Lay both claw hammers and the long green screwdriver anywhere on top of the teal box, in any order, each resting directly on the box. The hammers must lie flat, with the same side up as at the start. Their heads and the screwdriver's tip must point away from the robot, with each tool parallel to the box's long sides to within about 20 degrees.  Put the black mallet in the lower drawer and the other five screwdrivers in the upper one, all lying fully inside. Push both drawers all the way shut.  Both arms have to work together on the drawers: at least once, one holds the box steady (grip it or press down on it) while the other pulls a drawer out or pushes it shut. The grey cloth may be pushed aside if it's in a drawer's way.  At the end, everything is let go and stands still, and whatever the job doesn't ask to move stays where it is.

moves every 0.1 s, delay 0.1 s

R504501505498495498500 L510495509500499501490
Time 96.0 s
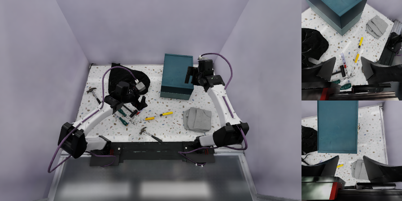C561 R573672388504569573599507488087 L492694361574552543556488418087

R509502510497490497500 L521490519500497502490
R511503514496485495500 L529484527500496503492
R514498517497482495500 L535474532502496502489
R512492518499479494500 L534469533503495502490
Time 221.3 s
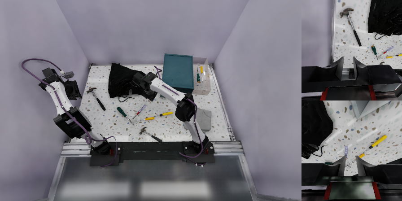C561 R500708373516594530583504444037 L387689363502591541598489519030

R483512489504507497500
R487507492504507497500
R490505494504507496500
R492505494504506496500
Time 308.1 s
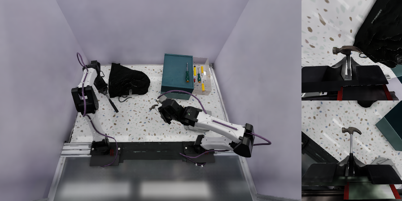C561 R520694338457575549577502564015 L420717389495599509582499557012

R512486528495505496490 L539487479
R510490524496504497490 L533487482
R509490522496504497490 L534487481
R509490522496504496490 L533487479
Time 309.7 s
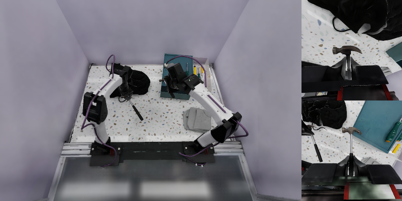C561 R531674374479578559594500533015 L464712373495599511585498553012

R513498539499510498490 L532486474
R512501533499509498490 L526485478
R512504533499509499490 L529484479
R512505534499510499490 L529484481501498500490
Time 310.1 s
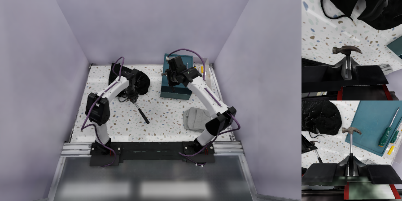C561 R534672385486578561597499524015 L476711367495599510585499552012

R513505542500512500490 L534484479
R512506535500510500490 L528487481
R512510534500510500490 L529491480
R511510536501510500490 L528495480498498503490
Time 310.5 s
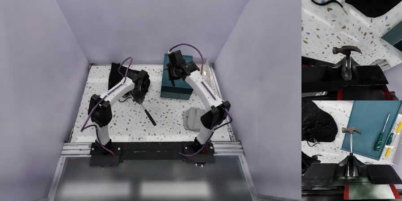C561 R537672395491577563599499515015 L486707363497599513585495552012

R511509544502512501490 L533497479497498503490
R510509538502510500490 L526497481498499503490
R511511538502510500490 L527496480498499503490
R511510539503510501490 L526495480498498503490
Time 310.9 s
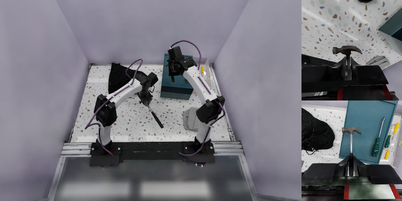C561 R539675406498576565600498505015 L498706358498599513586496551012

R511508546504512502490 L532493479498498503490
R511509539504510501490 L526496481498499503490
R511516534503509501490 L525496479498499504490
R510522527502508501490 L523496480498498504490
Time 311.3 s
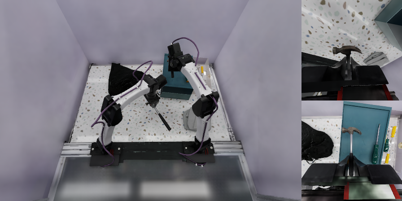C561 R541676416503574567600499496015 L510705354499599513586495550012

R508522529503507501490 L524494481498498504490
R508523529504507501490 L523495480498499504490
R507519523503505501490 L511497484498499505490
R506520517502504501490 L499499489498498505490
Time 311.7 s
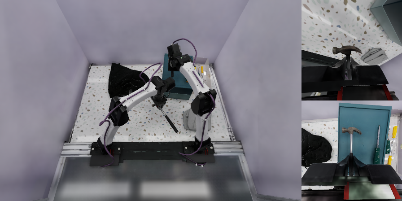C561 R542681422506573568600499491015 L521703351499599513586494550012

R505522512501503501490 L490499493498498505490
R505527509 L489498495499498504490
R506526507 L490498496499499504490
R506520508 L491498497500499503490
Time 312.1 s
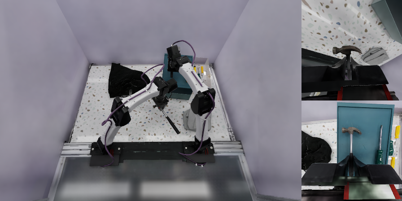C561 R542685423507573568600500490015 L520703350497599512586496551012

R505515508 L492498497
R505512508503502501490 L494498498
R506512507503501501490 L495498498
R506510506 L496498498
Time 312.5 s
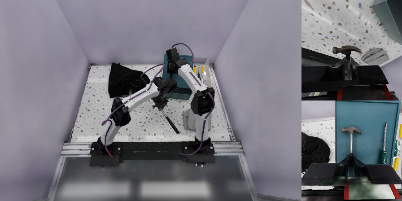C561 R542691423507574567600499490015 L519704350495599512586498552012

R506504505503501501490 L497498498
R506499504 L498497498
R507498503 L500496499
R507498502 L501495500
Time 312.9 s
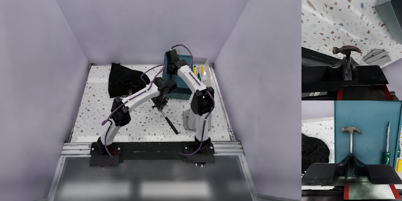C561 R542692424507573568599500490016 L518704349494599511586500552012

R507498502 L501495500
R507498502 L501497500
R507498501
R506499500
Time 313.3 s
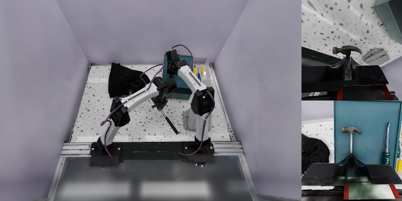C561 R542692425507572569599500489016 L518703349495599512586498552012

R503499500
hold
R498499499
R498499499
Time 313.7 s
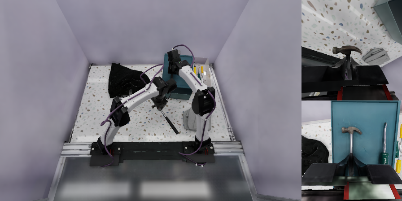C561 R544692425508572569599500488016 L518703349495599512586498552012

R498499499
R498499499
R498499499
R498499499
R498499499
R498499499
R498499499500499500516
R498499499500500500516
R499499499500500500515
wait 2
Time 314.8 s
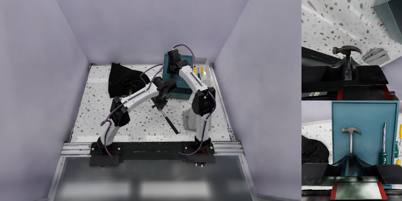C561 R544691425508572569599501488030 L518703349495599512586498552012

R500503500
R500503500
R500485492
R500467483
R510455470499497500500
R520445460501495501500
R527454455502492501500
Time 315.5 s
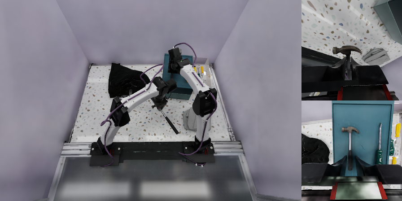C561 R545682420506571570599501490030 L518703349495599512586498552012

R531472456500491500500
R535492462497491499500
R528503467497490499500
R520506465497488500500
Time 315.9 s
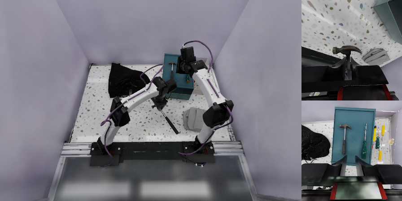C561 R555670407501569573600503496030 L518703349495599512586498552012

R514501462499487501500
R508495461502487502500
R505495461504488502500
R502498460503488501500
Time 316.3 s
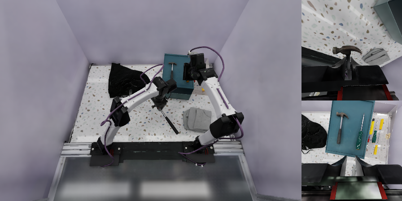C561 R562669391493569572600503506030 L518703349495599512586498552012

R498502461503489501505
R496504462502489501505
R495507460501490501500
R494507475500492501500
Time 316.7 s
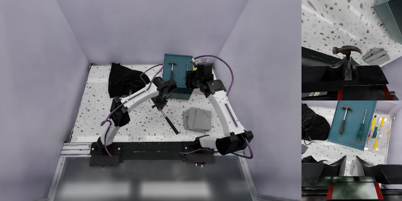C561 R562667377486565575599504515034 L518703349495599512586498552012

R491508474500492501500
R489512470499491500500
R487516461498490500500
R488511470498492500500
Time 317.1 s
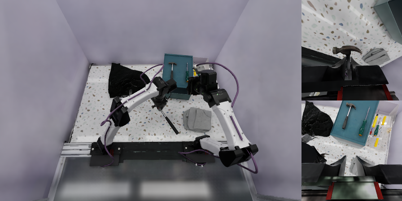C561 R561667367481561577598504522034 L518703349495599512586498552012

R487511470499492500500
R485517469498492500500
R483524462497491499500
R488517472497494499500
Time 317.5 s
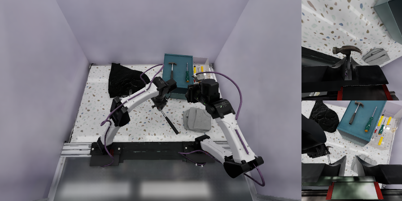C561 R557668355471557577595504532034 L518703349495599512586498552012

R487516475498497499500
R485521476497498499500
R479527469497496499500
R487523479497499499500
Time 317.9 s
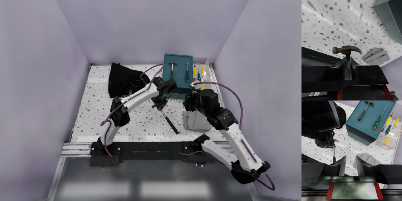C561 R551670345463555575590503543034 L518703349495599512586498552012

R487520483499502500500
R483523486499503499500
R474530482500501498500
R469530482502501499505
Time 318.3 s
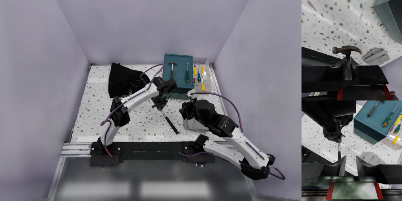C561 R546674337457553573587504549034 L518703349495599512586498552012

R470526487504504501505
R470523491505506502500
R479514499504508503500
R478519508504508502500
